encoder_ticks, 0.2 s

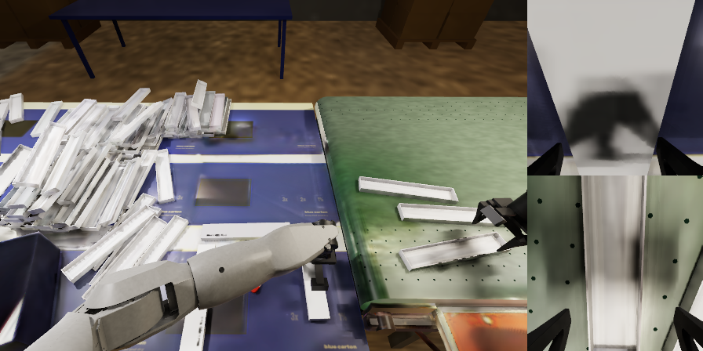R joints -27 -72 38 82 3 11 80, 516 -540 174, -5 23 -97, 98 20 0, 81. L joints 45 17 -80 -82 -60 -22 73, 524 -88 22, 21 -1 -98, 0 100 -1, 71. Torso joints -310. Base. Camera 156 59 786, 69 0 -73, 0 -100 0
1743,1231,2479,2976,2086,2170,2961,81,2560,2243,1140,1119,1367,1799,2880,71,-310,0,0,2048

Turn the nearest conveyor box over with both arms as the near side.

1742,1231,2482,2964,2092,2183,2956,82,2560,2245,1141,1094,1371,1804,2897,72,-310,0,0,2048
